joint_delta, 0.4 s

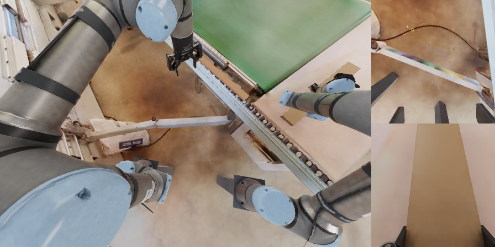R joints -106 -129 -104 -1 72 23, 649 -716 51, 45 -45 -77, -71 -71 0, 82. L joints -98 -93 -85 -93 89 -44, 485 97 343, -2 -1 -100, 58 -82 0, 87. Camera 80 -4 773, 33 13 -94, 16 -98 -8

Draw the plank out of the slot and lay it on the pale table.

R496450508544502498479 L500500500500500500501
